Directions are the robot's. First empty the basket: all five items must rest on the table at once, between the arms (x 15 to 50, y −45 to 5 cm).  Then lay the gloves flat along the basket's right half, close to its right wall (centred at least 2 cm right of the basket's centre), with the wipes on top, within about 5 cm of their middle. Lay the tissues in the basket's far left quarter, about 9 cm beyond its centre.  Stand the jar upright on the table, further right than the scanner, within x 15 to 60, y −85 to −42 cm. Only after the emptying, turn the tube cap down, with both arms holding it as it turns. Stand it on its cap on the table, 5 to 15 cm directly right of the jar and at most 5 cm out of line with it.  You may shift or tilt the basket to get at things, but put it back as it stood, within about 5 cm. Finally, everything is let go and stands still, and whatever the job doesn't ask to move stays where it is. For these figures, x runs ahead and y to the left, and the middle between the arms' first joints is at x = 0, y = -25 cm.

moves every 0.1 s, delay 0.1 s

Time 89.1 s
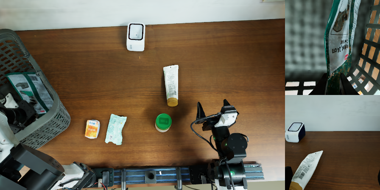C570 R564686308486511598599502514097 L395696294506596526566476571014

L514514506503509495490
L512523506504513495514
L510532506504516495511
L506544505505514493540
L506552501503510489538
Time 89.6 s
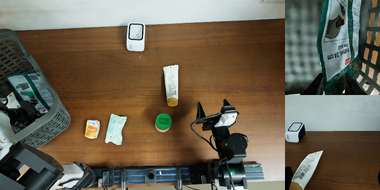C570 R564686308486511598599502514097 L393702296505595530574476563042

L506548498502506488540
L507540498502505488534
L506526495502505490523
L503517491502504491508
L501512490502503493500
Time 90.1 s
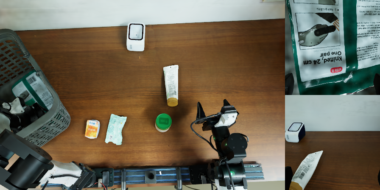C570 R564686308486511598599502514097 L389714294511595531574472561096

L500509491502503493500
L504508495502503493500
L506506500503504493500
L508504504503503494500
L508504504503503494500
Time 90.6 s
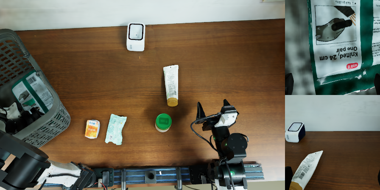C570 R564686308486511598599502514097 L387715291512595530575471560096

L508504504503502494500
L508504504503502494500
L506503503502501495500
L504501502501501497500
L501500502
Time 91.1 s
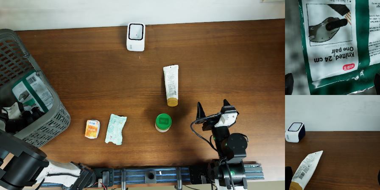C570 R564686308486511598599502514097 L389716292517593532574467558096

hold
hold
hold
hold
R496500499496499499500 L500490499498500502500
R492499498491497498500 L500480499497500505500
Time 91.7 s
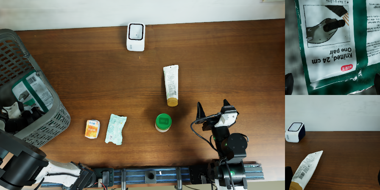C570 R564686308485512598599503515097 L389716292518593532574466558096

R483497495483494497500 L498459500495500510500
R478491494479492495500 L496440501493500515500
R474489493476491493500 L497423505495501517500
R473490493473492492500 L498419505497501517500
R472490492472493491500 L504420502500500515500
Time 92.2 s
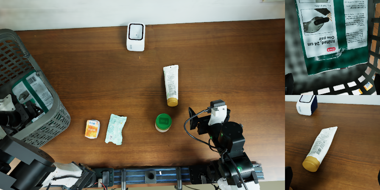C570 R553689303473550582595503530097 L391693293511596526579476557096

R471490493473494490500 L509421501503500513500
R470490493473495490495 L518423497507499512494
R468492493473496490495 L524425493511498512494
R466494493473497490500 L536430490513499512495
R464496493473498489500 L545433490515501512500
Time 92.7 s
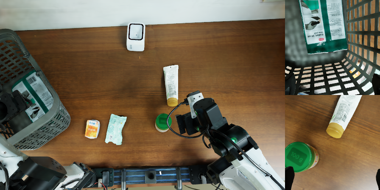C570 R539689296478587544591501542093 L399662291498594533582483554090

R462500491472499488500 L559446492514507512500
R460502490472499488500 L567458493512512513500
R462514490475500489500 L574474492508520513495
R464526490477501491500 L573487489504523513495
R477529491486501495500 L568505487499525512495
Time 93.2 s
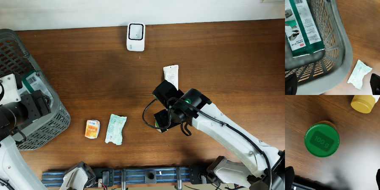C570 R525694292499600506589498546093 L430643290495585553597491524084

R487526494493502499500 L562519486495525510500
R494513496 L551538488488520508500
R499510494 L542554492483515506500
R500507495 L532567496480508505500
R500506495 L526572500480504505500
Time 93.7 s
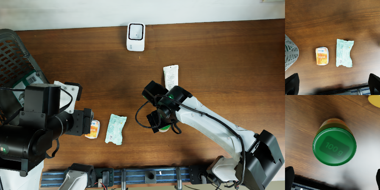C570 R522699292500600501589500545093 L456657285509592539599497484082

R500506495 L522577500480501505500
R500506495 L520579499480500505500
R499505496 L517580497481500504500
R499504498 L516579496483499503500
R500502499 L512575494486499503500
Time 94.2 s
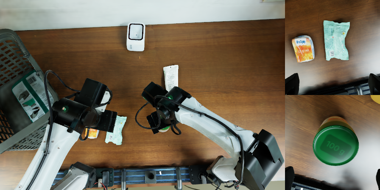C570 R522701291500600500590500545093 L466689288507599512598496480082

L510572491489499502500
L505556490493499502500
L501542489495499502500
L499524491498498502500
L498514492
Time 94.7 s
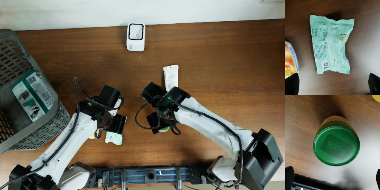C570 R522701291500600499590500544093 L469709288506600504598495480082

L499509493
L499508493
L498508493
L498508493
L498505495
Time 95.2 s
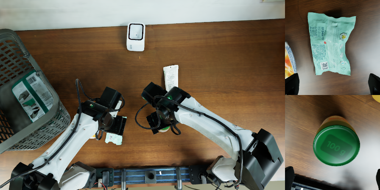C570 R522701291500600499590500544093 L469711286506600502598495481082

L498502498
hold
hold
hold
hold
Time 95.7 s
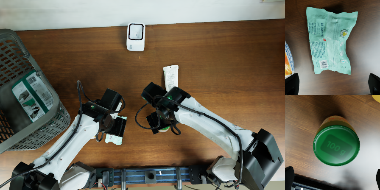C570 R522701291500600499590500544093 L469712285505600502598495482082

hold
hold
hold
R499507503 L499507502
R499513505500501500500 L499513504
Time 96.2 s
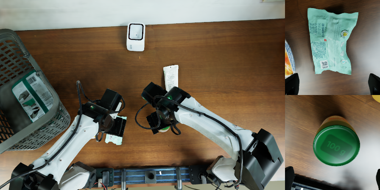C570 R522701291500600500590500544093 L469712286505600504598495481082

R499523508 L497523504498499500500
R500529509499502499500 L496531504497499501500
R501532506 L495535500496499501500
R503532504 L495534498496499501500
R504526502 L495529497497500501500
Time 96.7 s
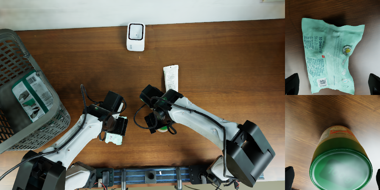C570 R520713293500600499590500544093 L470723288506600505598495482082

R504521502 L496524497497500501500
R503512503 L496515497497500501500
R503505503 L496509498497500501500
R502501504 L496505499
R502500504 L496504499
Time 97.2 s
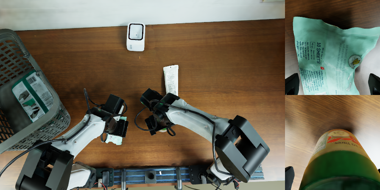C570 R521718292501600499590499544093 L470728288506600504598495482082

R502500504 L496504499
R502500504 L496504499
R501500503 L497503499
hold
hold
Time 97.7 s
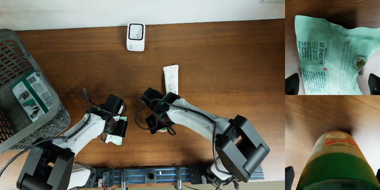C570 R521718293501600499590500543093 L469729288505600503598495483082

hold
hold
R500500500500500500460 L501500500500500500460
R500500500500500500460 L501500500500500500460
R500500500500500500460 L501500500500500500460
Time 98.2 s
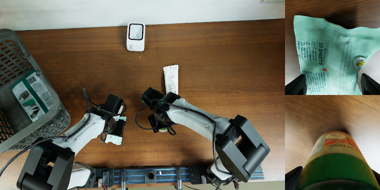C570 R521718293501600499590500543066 L468729288505600503598496482063

R500500500500500500460 L501500500500500500460
R500500500500500500460 L501500500500500500460
R500500500500500500460
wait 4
R500489500 L500489500
R500478500 L499479500
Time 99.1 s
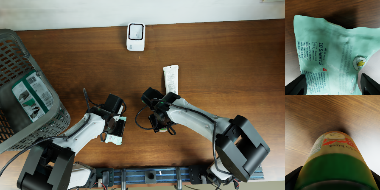C570 R521718293501600499590500543066 L468729288505600502598496482063

R501462505501502501490 L499462502
R499448514503503503490 L502448512506499498490
R507438535505508505490 L500432518512496496490
R517436549505513505490 L494422518514493496490
R529449563505516503490 L488416516516490496490
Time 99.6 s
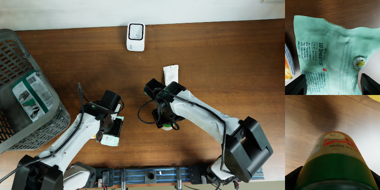C570 R527703299504600493594498534066 L466711285504600501599496484063

R535464568504515501490 L485414517518489496490
R539483569501514499490 L481414515520487496490
R542491568500513499490 L478414513521486496490
R543495570502512499490 L475414510521485497490
R544498570503511499490 L474414508521484497490
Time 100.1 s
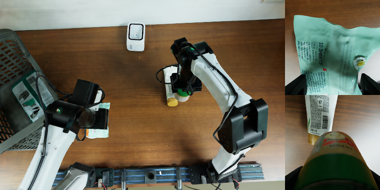C570 R544697328502600492600499508066 L458678289507597522600493500063

R544504568505510500490 L470416507522483498490
R545509567505510500490 L466418506522482498490
R541518557505509500490 L456425505521480500460
R535526550505508500490 L449430505519478502460
R520530531504504500490 L441446507514480503460
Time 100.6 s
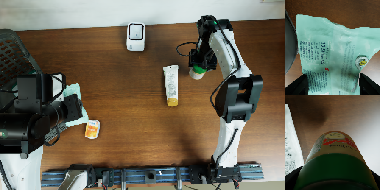C570 R563706353500600494600500491066 L441646292496587549595489528060

R508530522505501500490 L435458510510481504490
R500525509503499500490 L432478512503486503490
R498526500 L432490513499491501490
R499519497 L435507514495496499490
R499510498 L439518515492500497490
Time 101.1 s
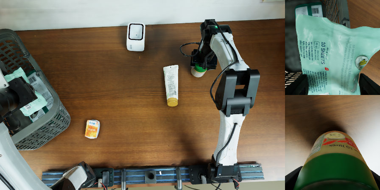C570 R565718359500600499599500490066 L408640297479587545583491556060

L451532518490503495490
L459543521489503493490
R499501500500500500523 L469553524489502492490
R499501500500500500523 L474560523488500491490
R499501500500500500519 L480567522486499491490
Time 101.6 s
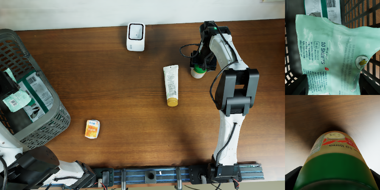C570 R565718359499600499599500490087 L390662306490596528581491558060

L482570522486499491490
L487572521487498493490
L493572522487498494490
L499568519489498496490
L500564516491498497490
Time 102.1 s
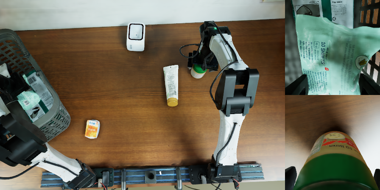C570 R565719359500600499599500490087 L383693316501599511580493560060

L502555507494498498490
L502547503496499499490
L504537499
L504531500
L505519499
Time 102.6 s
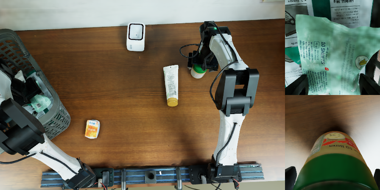C570 R565719359500600499599500490087 L383713318502600507579494561060

L504509500
L503502500
L502501501
L502501501500500501523
L503501501500500501523
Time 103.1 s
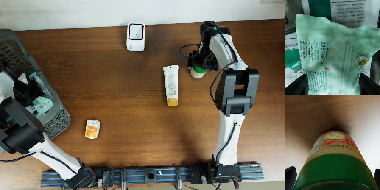C570 R565719359500600499599500490087 L383715318502600506579494561063

L503500501500500500518
hold
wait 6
R500493500 L500491500
R500485500 L500484500
R500475501 L499474501
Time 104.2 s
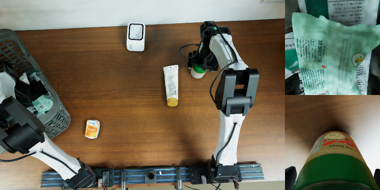C570 R565718358500600497599500490087 L385716317504600504579495561081

R500466505 L495464504502500502500
R490456501502499500500 L494447503505499503500
R481450493499499500500 L495435499507499504500
R461455480496499501500 L499422489511499505500
R443464472494498502500 L502415480514498506500
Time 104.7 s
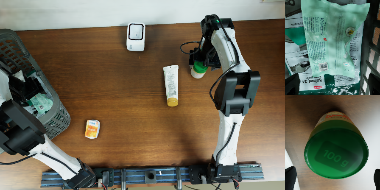C570 R561705353500600490600499491087 L387700314505600502579495561081

R432477460490498503500 L508414470516498508500
R429481458490500504500 L513418467517498509500
R439492459490502503500 L523425464516499510500
R448503459489503502500 L531435461514500510500
R469511471493504502500 L537443460513501512500
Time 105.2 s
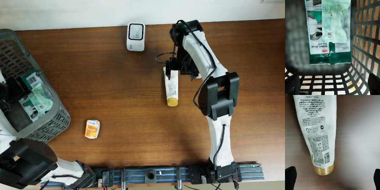C570 R535706335501595470600498499088 L394667300490597521577494563081

R485514484498504502500 L539446459513500513500
R494504494501504502500 L544452456512501514500
R498492497502503501500 L548459456511502515500
R497485501504502502500 L552479453509506514495
R498485502504502502500 L553495451507508513495
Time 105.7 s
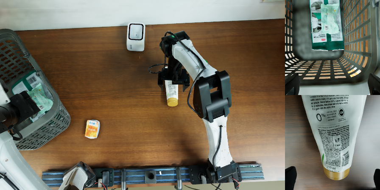C570 R532714330501594465600498497088 L415646282472586542582498558079

R498484502504502502500 L551522457502515508500
R498484502504502502500 L545540467499519505500
R498485502504501502500 L536560485494524503500
R499489501503501501500 L528568500492526504500
R499495500 L521571511491526506500
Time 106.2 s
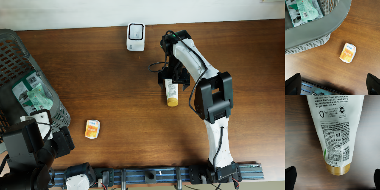C570 R531710331499595468600500496088 L437664271482584551596505527077

L519573515490526507500
L515573518490524508500
L513573519490523508500
L508570517492518508500
L504568515491515507500
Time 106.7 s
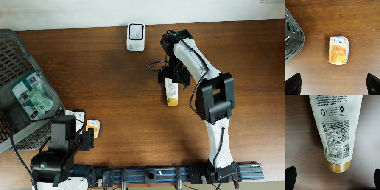C570 R531709331499595469600500495088 L444695281491588546599512496077

L500554509493510505500
L498541504495507504500
L498522500497504503500
L498510499498503502500
L498504500
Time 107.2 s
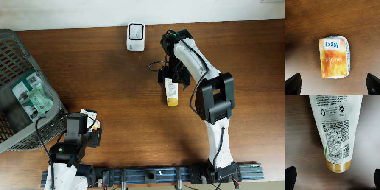C570 R531709331499595469600500495088 L445710283492590542598515487077

L498503500
L498503499
L498503499
L499502500
hold
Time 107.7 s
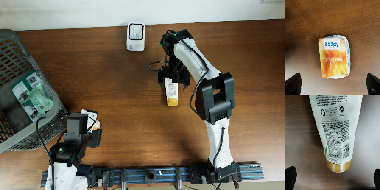C570 R531709331499595469600500495088 L445711283492590542598516485077

hold
hold
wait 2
R502508502 L499510503500496500500
R503514504499498500500 L499521505500492500500
R504525505499497500500 L498533505498491500500
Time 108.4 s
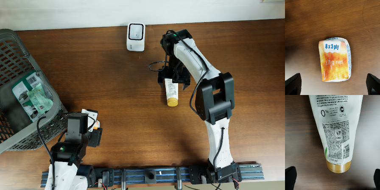C570 R531710331499595469600500495088 L444714285490590543598517488077

R505534505499496500500 L498538504498491500500
R507539500497497499500 L499535503498494500500
R507538496497498499500 L499531501498496500500
R507532495497498499500 L500518500
R506527495498498499500 L500508498
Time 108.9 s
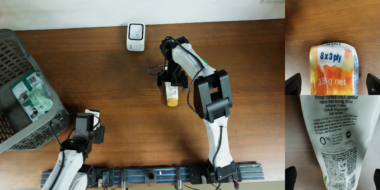C570 R531722332498595470600501497088 L443728287487591539598517493077

R505518497
R505512498
R504508500
R504507500
R504507500
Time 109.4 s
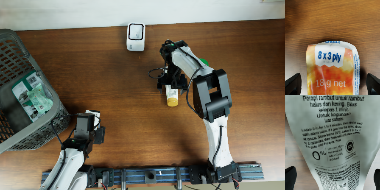C570 R531725331499595469600501498088 L443728287487591540598516494077

R504507500
R504506500
R503504500
R502502500
hold
